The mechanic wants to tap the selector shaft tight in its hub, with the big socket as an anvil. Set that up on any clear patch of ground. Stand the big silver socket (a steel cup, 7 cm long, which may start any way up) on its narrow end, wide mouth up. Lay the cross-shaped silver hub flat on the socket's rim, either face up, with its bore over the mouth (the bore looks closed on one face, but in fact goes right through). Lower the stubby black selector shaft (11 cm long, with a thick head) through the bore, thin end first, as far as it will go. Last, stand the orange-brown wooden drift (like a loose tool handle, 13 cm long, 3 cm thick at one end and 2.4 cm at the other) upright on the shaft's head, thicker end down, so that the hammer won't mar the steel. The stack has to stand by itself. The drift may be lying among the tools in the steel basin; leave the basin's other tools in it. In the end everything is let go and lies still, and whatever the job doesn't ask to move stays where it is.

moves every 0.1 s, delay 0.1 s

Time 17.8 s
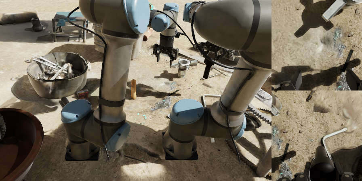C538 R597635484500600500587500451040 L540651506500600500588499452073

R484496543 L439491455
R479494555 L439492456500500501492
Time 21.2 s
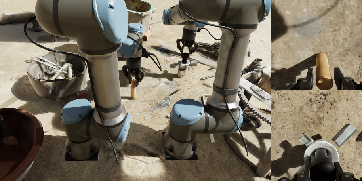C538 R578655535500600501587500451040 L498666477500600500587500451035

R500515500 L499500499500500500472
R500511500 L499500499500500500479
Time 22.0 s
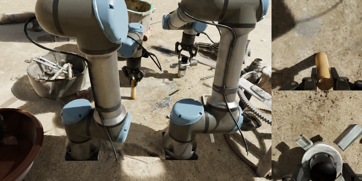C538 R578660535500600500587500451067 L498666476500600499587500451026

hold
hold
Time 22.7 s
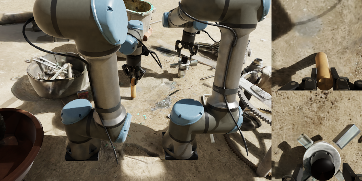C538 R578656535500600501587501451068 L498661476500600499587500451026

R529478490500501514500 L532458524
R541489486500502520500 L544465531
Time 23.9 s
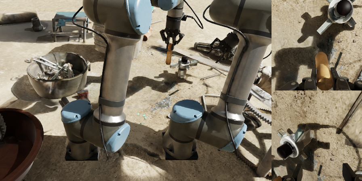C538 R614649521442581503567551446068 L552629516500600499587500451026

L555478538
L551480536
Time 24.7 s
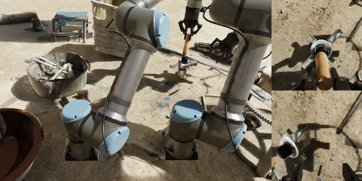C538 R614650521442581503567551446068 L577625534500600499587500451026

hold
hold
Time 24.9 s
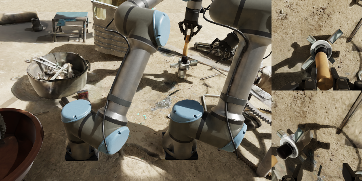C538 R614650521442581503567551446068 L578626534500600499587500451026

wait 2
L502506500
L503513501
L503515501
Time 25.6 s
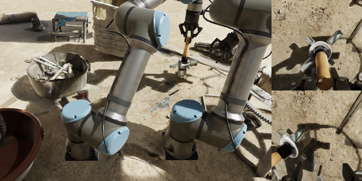C538 R614650521442581503567551446068 L579629534500600499587500451026

L500505500500500500533
L500501500500500500533
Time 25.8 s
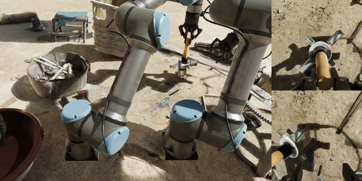C538 R614650521442581503567551446068 L579631534500600499587500451031

L500499500500500500522
L500499500500500500508
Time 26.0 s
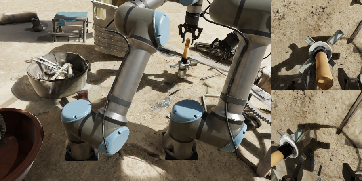C538 R614650521442581503567551446068 L579631534500600499587500451054

hold
hold
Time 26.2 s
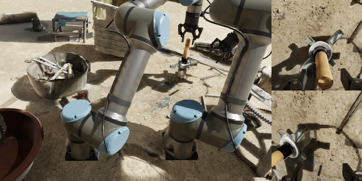C538 R614650521442581503567551446068 L578631534500600499587500451058

hold
L500490501
L500481501
L498465497
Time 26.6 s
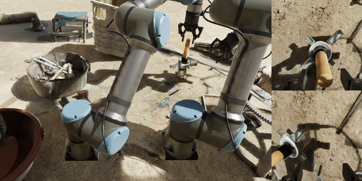C538 R614650521442581503567551446068 L579628534500600499587500451058

L494457493
L487453487
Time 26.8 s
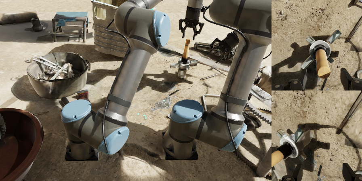C538 R614650521442581503567551446068 L578622534500600499587500451058

L483455482
L483468484
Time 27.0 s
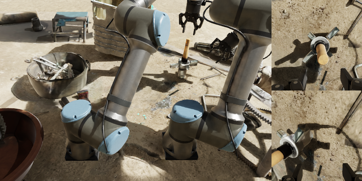C538 R614650521442581503567551446068 L576613531500600499587500451058

L488479488
L493491495
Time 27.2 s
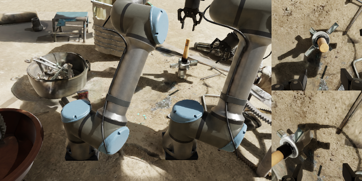C538 R614650521442581503567551446068 L573607528500600499587500451058

L497496498
hold
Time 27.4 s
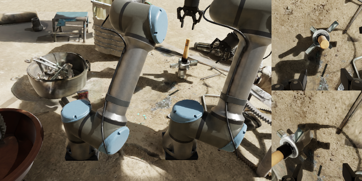C538 R614650521442581503567551446068 L572606527500600499587500451058

hold
hold
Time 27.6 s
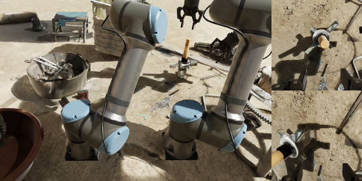C538 R614650521442581503567551446068 L572606527500600499587500451058

hold
hold
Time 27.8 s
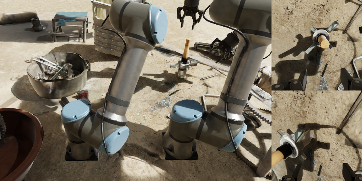C538 R614650521442581503567551446068 L572606527500600499587500451058

hold
hold
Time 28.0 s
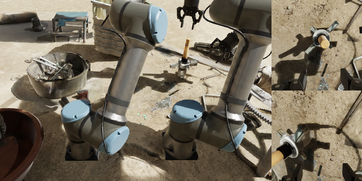C538 R614650521442581503567551446068 L572606527500600499587500451058

hold
hold
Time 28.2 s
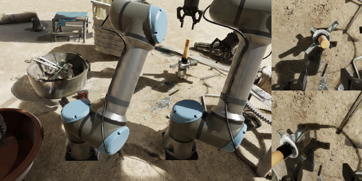C538 R614650521442581503567551446068 L572606527500600499587500451058

hold
hold
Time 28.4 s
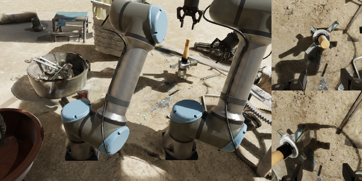C538 R614650521442581503567551446068 L572606527500600499587500451058

hold
hold
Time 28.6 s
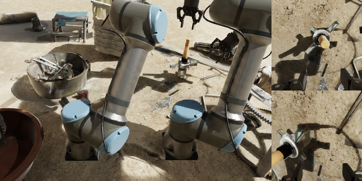C538 R614650521442581503567551446068 L572606527500600499587500451058

done
